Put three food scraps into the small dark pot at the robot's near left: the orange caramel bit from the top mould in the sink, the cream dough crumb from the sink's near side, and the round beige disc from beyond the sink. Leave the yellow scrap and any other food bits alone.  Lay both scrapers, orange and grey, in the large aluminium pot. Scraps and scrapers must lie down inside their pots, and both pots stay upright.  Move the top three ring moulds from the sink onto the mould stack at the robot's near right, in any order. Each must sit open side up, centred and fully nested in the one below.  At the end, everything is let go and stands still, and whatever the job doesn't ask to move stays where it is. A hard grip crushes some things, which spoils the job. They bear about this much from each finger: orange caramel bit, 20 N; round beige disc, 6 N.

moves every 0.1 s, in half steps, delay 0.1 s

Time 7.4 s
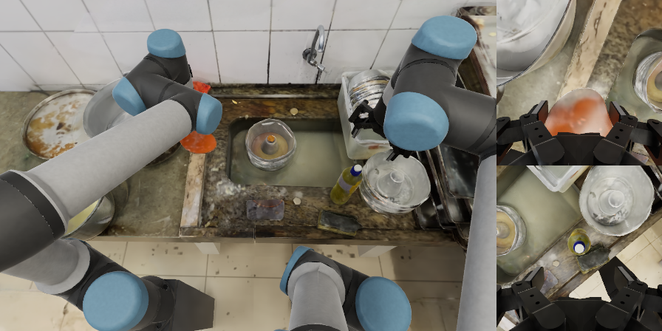C562 R569645340501600501572500431085 L445675384498600499595502532074

L355460568
L353470568
L353480568500500498490
L357514566
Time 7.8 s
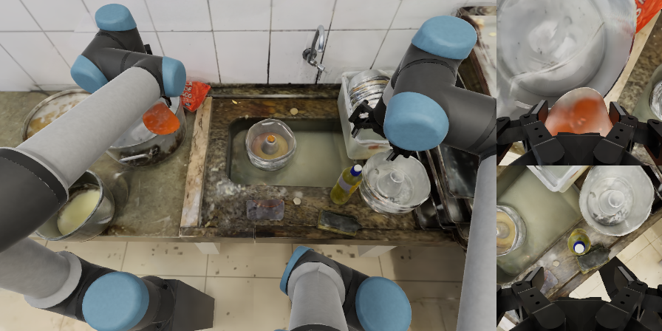C562 R569645340501600501572500431085 L418669396499600499595501532074

L361540564
L388592550
L413622540
L452652523
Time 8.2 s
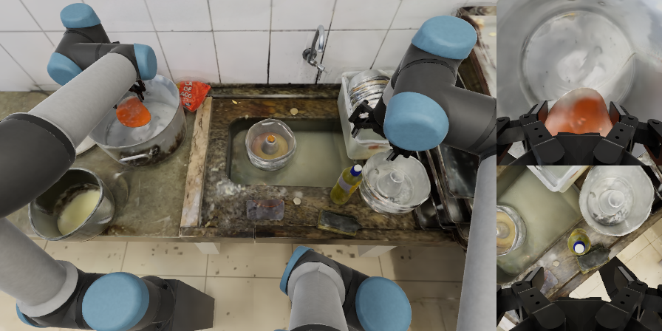C562 R569645340501600501572500431085 L398679405499600499595501532074

L471660514
L490660503
L496656502
L500618498
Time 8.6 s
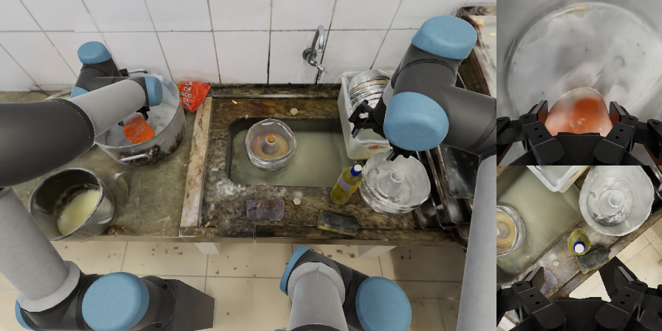C562 R569645340501600501572500431085 L393707407499600500595501532074

L500586498
L500542498500500498514
L500522498500500498510
L500506498500500498511
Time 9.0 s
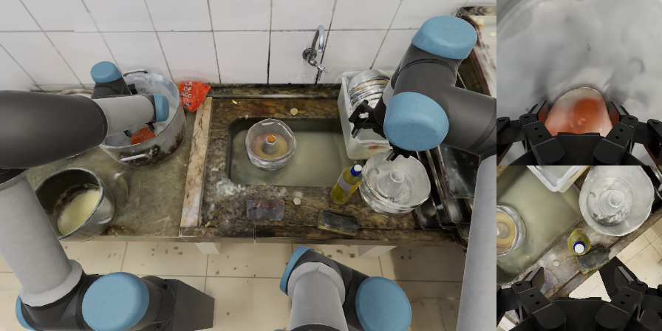C562 R569645340501600501572500431085 L393720408500600500595500532081

L500506498
L500504498
L500504498
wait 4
L500478500
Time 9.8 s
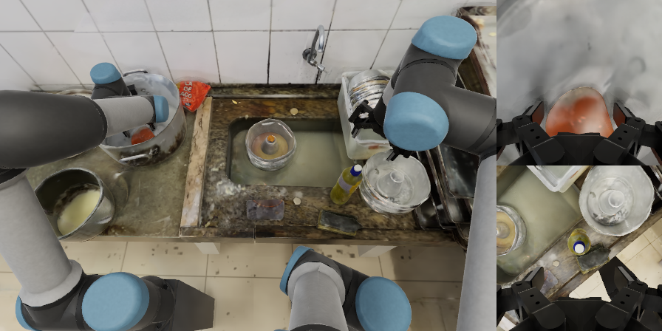C562 R569645340501600501572500431085 L393721407500600500595500532085

L500456500
L504406502
L510372505
L533344510
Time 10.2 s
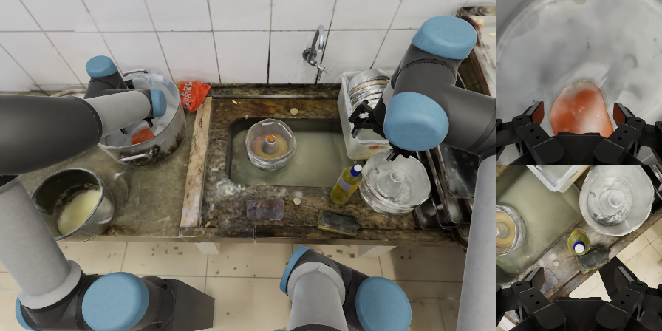C562 R569645340501600501572500431085 L394708407500600499595500532085

L553344514
L589358522500488500460
L608374526498478498460
L636408530498468496460
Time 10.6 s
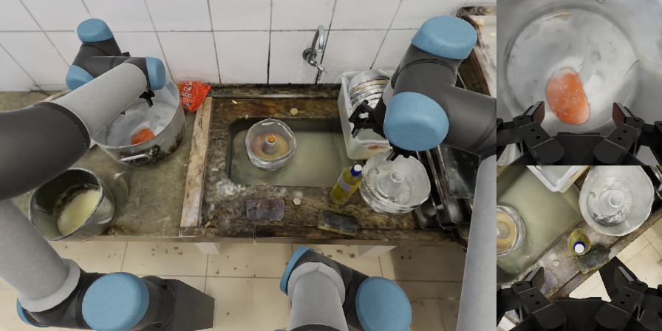C562 R569645340501600501572500431085 L407684410501600498593500538068

L648428531498466496472
L660456531498466496487
L662470532496468496500
L662484532496468496500
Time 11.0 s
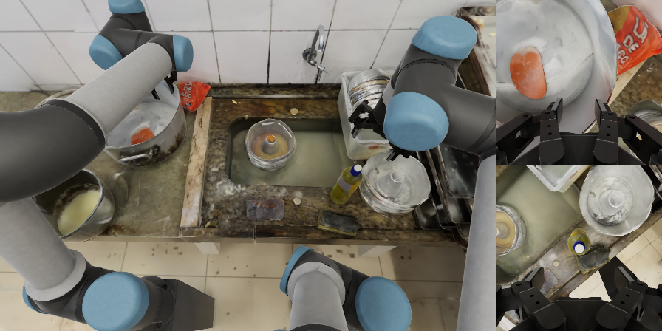C562 R569645340501600501572500431085 L431675414503600497584499554041

L662486532496468498500
L662488532498470498500
L664488532496470496500
L664490532496470496500
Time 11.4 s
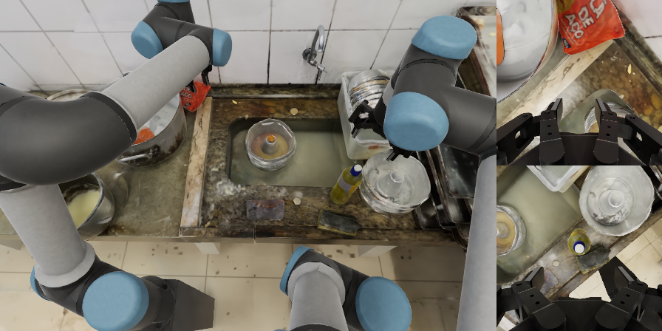C562 R569645340501600501572500431085 L463673421507600496570498571041

L664488532496470496500
L662490530496470498500
L662490530496470496500
L662502530496468496500
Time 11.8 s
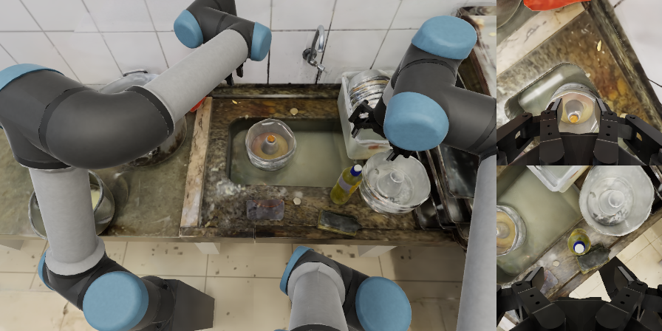C562 R569645340501600501572500431085 L493672426510599494555499583041

L662512530496466496500
L655540525496464496500
L649562521496464496500
L625598513498478498500
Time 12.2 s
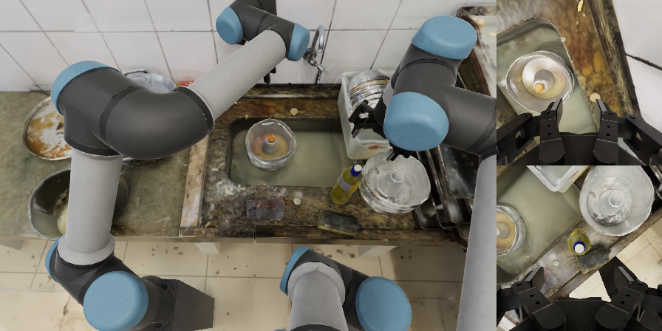C562 R569645340501600501572500431085 L520678431514599495536500593041

L608616510498490500500
L574634503
L558638500
L532612496
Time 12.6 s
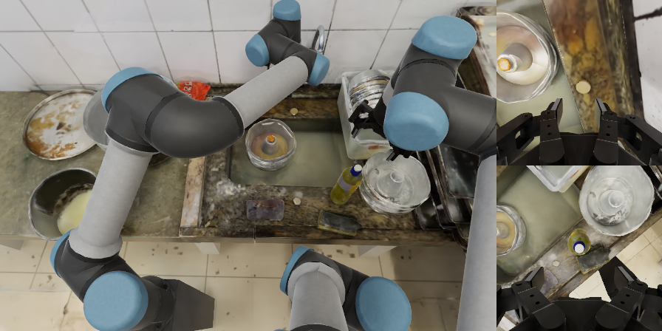C562 R569645340501600501572500431085 L536701432514599495532501595041

L520582495
L508538497
L504518498
hold
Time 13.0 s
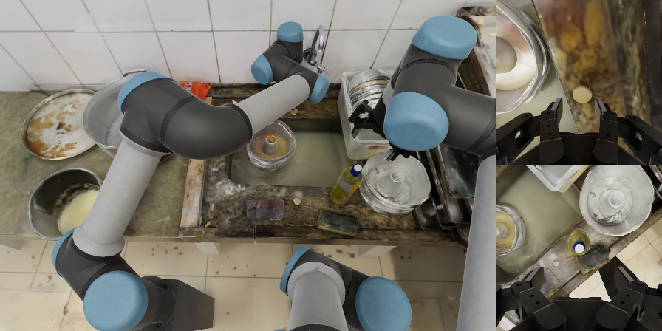C562 R569645340501600501572500431085 L538711432514599495532501595041

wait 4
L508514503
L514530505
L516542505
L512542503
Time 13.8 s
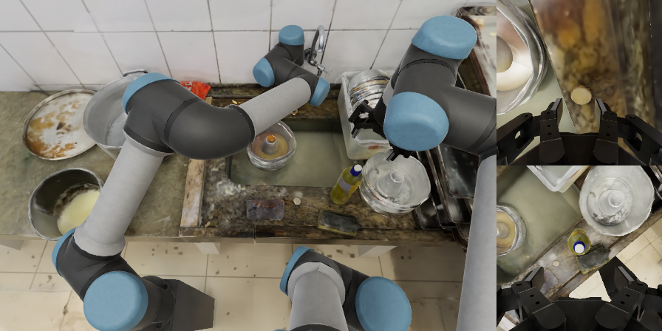C562 R569645340501600501572500431085 L539715432514599494532501595041

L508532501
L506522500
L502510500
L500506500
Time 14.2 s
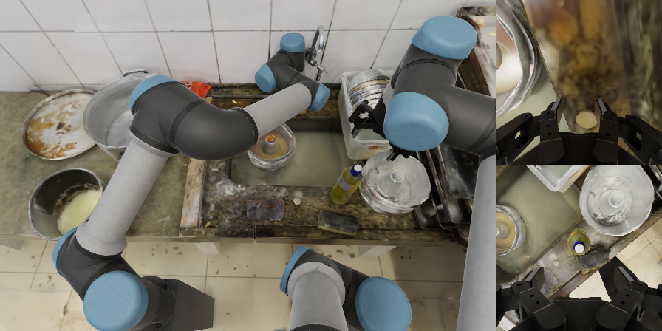C562 R569645340501600501572500431085 L541721432514599494532501595041

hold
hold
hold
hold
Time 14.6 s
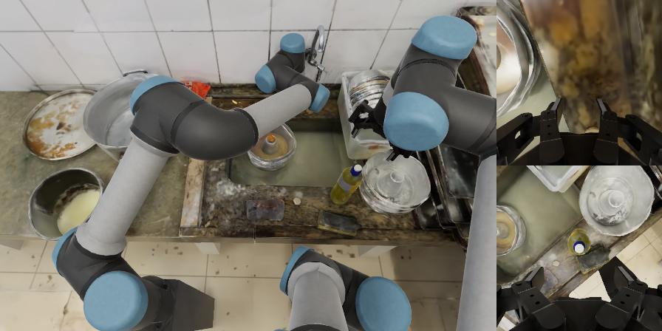C562 R569645340501600501572500431085 L541721432514599495532501595041

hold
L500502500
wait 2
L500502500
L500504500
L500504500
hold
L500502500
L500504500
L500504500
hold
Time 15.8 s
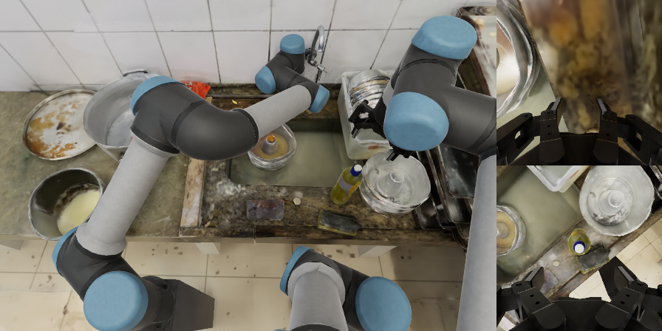C562 R569645340501600501572500431085 L541722432514599495532501595041

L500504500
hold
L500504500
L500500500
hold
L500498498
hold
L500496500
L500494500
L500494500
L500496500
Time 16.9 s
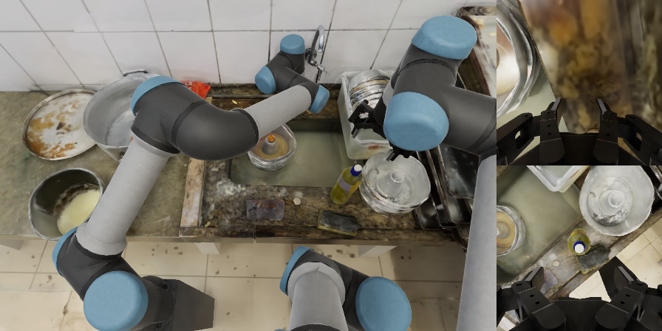C562 R569645340501600501572500431085 L541722432514599495532501595041

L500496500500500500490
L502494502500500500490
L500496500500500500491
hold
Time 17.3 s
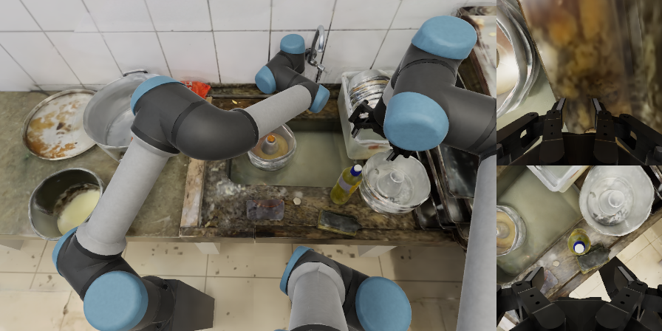C562 R569645340501600501572500431085 L541722433514599495532501595031

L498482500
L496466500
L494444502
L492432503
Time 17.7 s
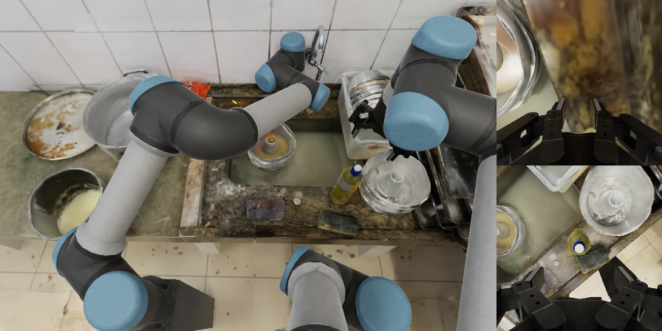C562 R569645340501600501572500431085 L540719432514599494532501595031

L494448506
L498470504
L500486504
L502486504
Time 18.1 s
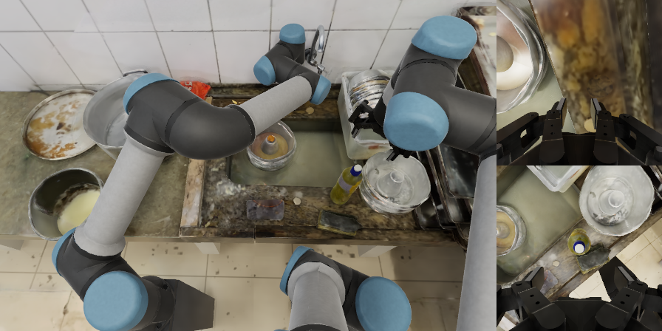C562 R569645340501600501572500431085 L539713432513599494532501595031

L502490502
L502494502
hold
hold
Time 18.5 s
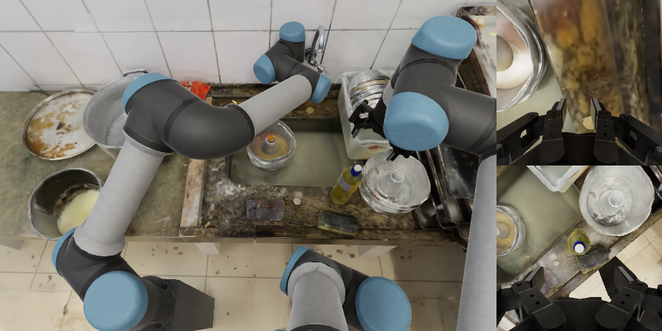C562 R569645340501600501572500431085 L540712433514599495532501595031

hold
hold
L516500497501478486510
L532502496500456474510
L544502495499438464509
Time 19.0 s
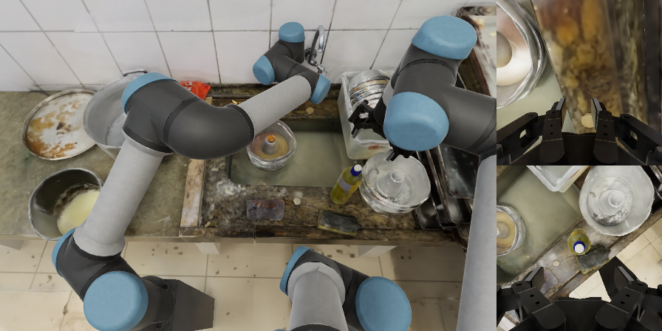C562 R569645340501600501572500431085 L542712433522598497520498598041

L544502497499436464500
L542502497498436466500
L542502497500438466500
L526502498499462480500
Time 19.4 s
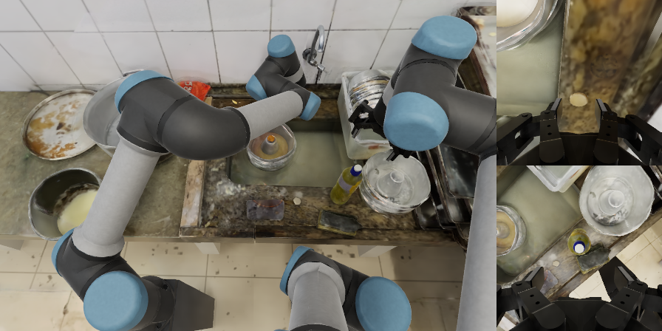C562 R569645340501600501572500431085 L550712433542590510480499598041

L510502497501484490500
hold
hold
hold
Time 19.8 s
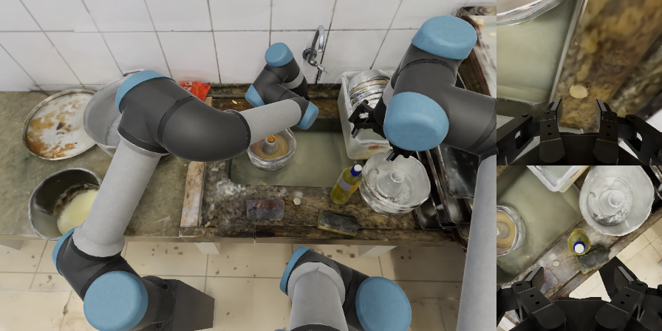C562 R569645340501600501572500431085 L552712432545588513473500596041

hold
L510516503
L520530505
L526542508
L526546508
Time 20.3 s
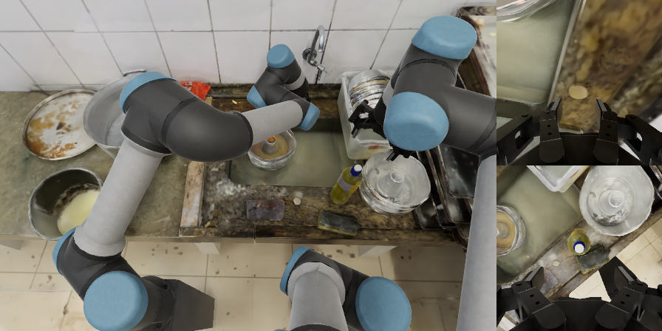C562 R569645340501600501572500431085 L554715433545588513473500596041

L520538505
L514530503
L506518500
L504514500
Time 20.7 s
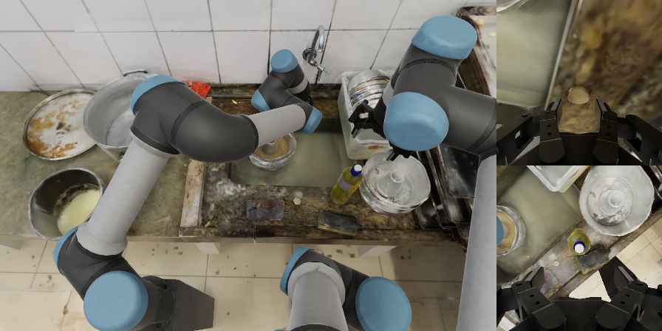C562 R569645340501600501572500431085 L557720434545588513473500596041

L502510500
L502510500
L500506500
hold
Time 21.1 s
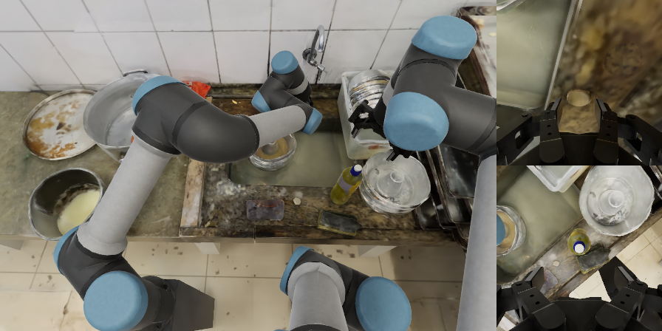C562 R569645340501600501572500431085 L557721434545588513473500596041

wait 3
L500502500
L500504500
hold
hold
L500502500
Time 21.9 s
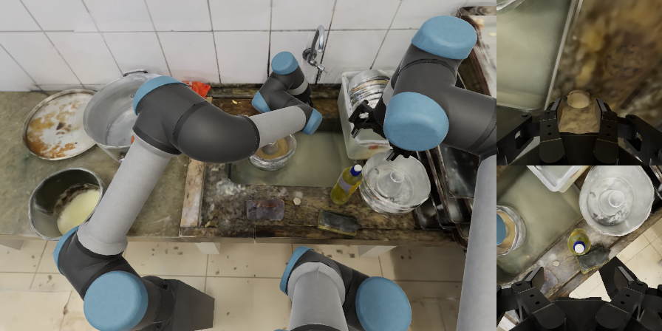C562 R569645340501600501572500431085 L557721434545588513473500596041

hold
L500504500
hold
L500504500
L500500500
hold
L498498500
hold
L498496500
L498494500
L498494500
L500494500
L500494500500500500490
L498494500500500500490
L498496500500500500491
hold
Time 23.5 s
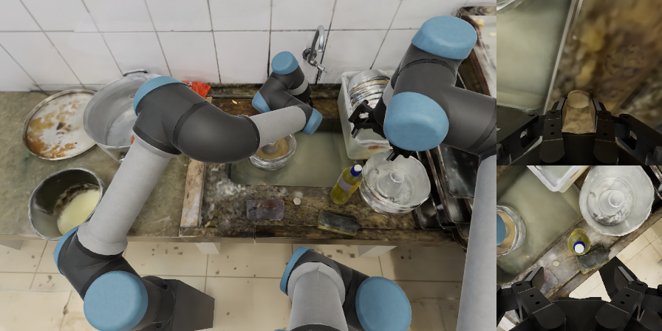C562 R569645340501600501572500431085 L557721434545588513473500596031

L492484497
L486468497
L476452494
L472446492
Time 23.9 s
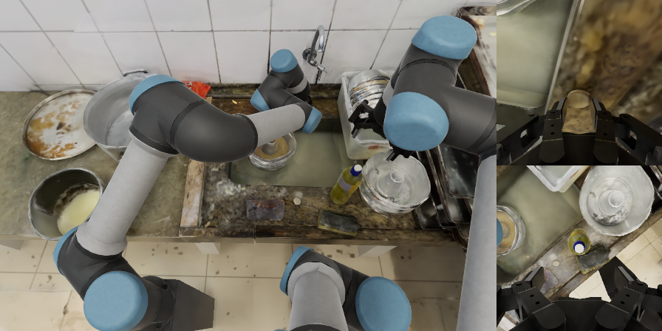C562 R569645340501600501572500431085 L555717433545589513473500596031

L480462495
L490482497
hold
hold
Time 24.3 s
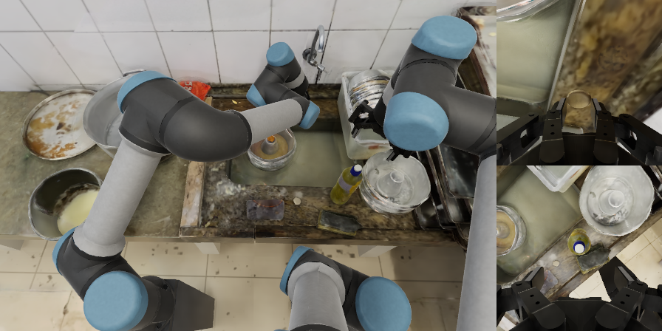C562 R569645340501600501572500431085 L552712433545589513473500596031

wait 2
L490478497
L478458494
L453418485
L433394477
L408380463
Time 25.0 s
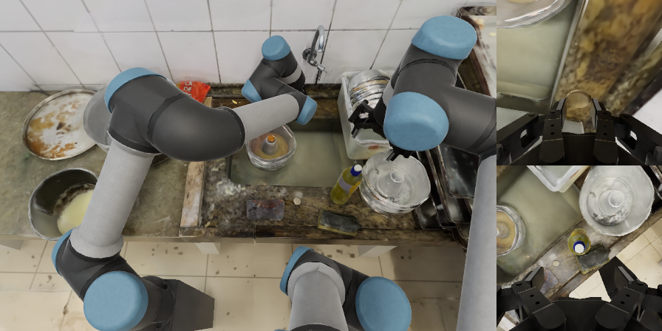C562 R569645340501600501572500431085 L545700430545588513473500596031

L395386456
L380406443500500504500
L372420437497500508500
L363446428497500512500
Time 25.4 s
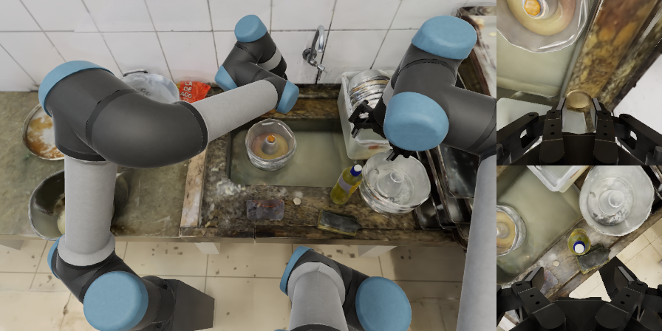C562 R569645340501600501572500431085 L525682421543589512473500596031

L359460426497500512500
L357482422497500512500
L357492420497500510500
L357500418497500510500
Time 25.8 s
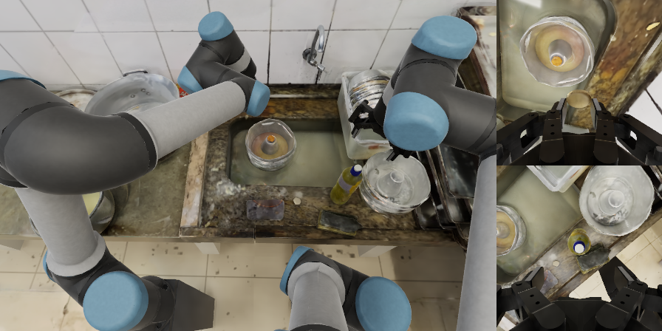C562 R569645340501600501572500431085 L502676409537592511473500596031

L357500420497500512500
L357500420495500512500
L355500420495500512500
L355500418497500512500
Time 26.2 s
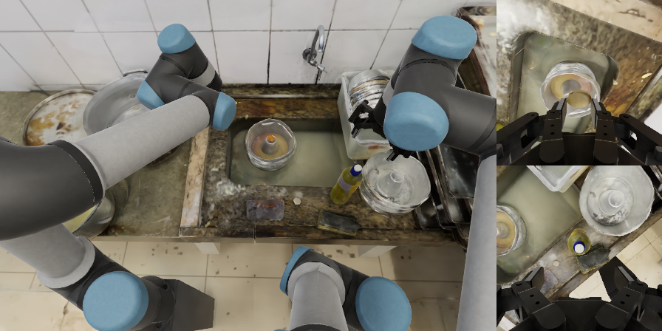C562 R569645340501600501572500431085 L473676392530595508473500596031

L355500418497500512500
L357502418497500512500
L357502418497500510500
L357502418497500512500
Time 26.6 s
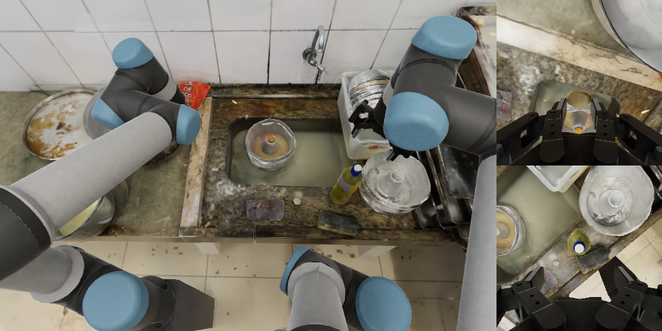C562 R569645340501600501572500431085 L447676377524597507473500596031

L355502418497500512500
L355502418495500512500
L355502418495500510500
L357500418495500510500
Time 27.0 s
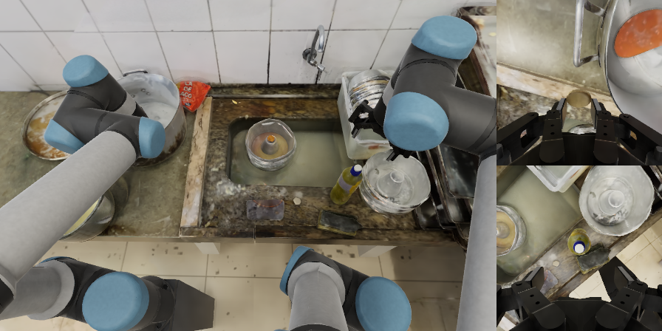C562 R569645340501600501572500431085 L424676364518598505474500596031

L355502418497500512500
L355502418497500512500
L355502418497500512500
L358512416495500512500
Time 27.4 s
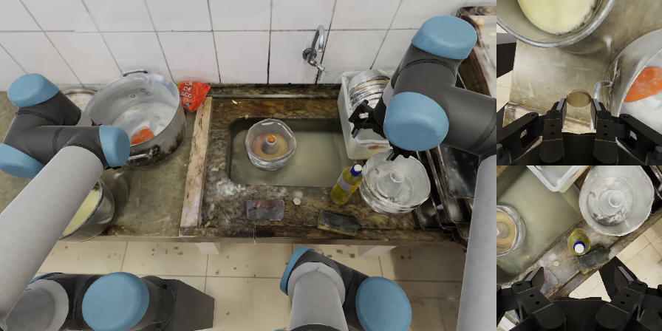C562 R569645340501600501572500431085 L395676348510599503473500596031

L360522416495500512500
L367550422495500514500
L375570427495500514500
L398610441497500510500
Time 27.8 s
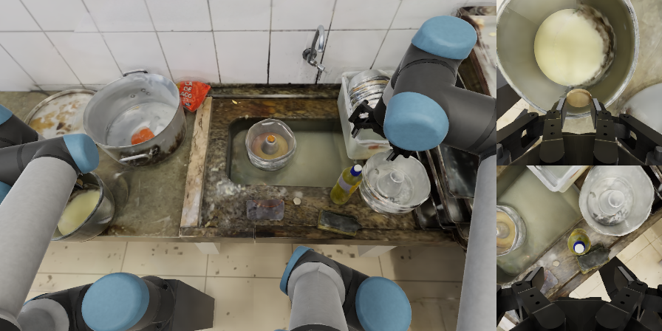C562 R569645340501600501572500431085 L373681335503600501473500596031

L419632452
L452650471
L471648482
L489620491
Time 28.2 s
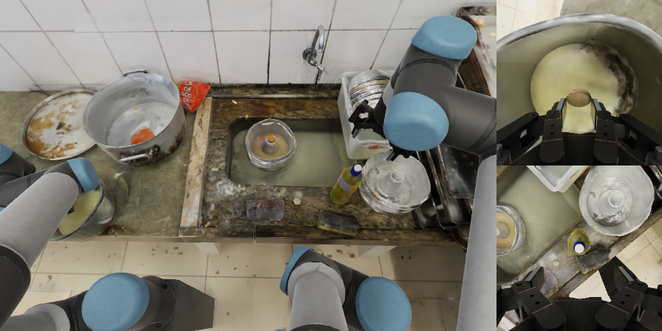C562 R569645340501600501572500431085 L360704327500600501473499596031

L494590496
L500544498
L500520498
L500502498498500500510
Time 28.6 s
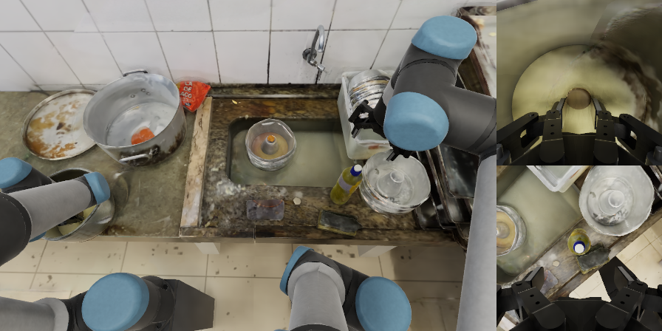C562 R569645340501600501572500431085 L359718327500600501473499596031

L500504498498500500510
L500504498498500500509
hold
hold
